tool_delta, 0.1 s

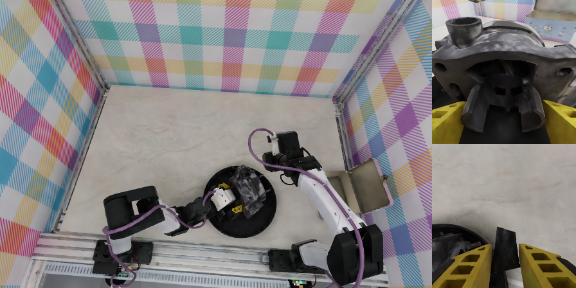R 215 855 411, -13 84 53, 98 3 19, 26. L 75 933 287, 81 32 48, 51 2 -86, 75. Camera 1000, 1 88 48, 100 -1 0

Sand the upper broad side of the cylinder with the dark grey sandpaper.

R524528528495509506495 L500500500500500500495
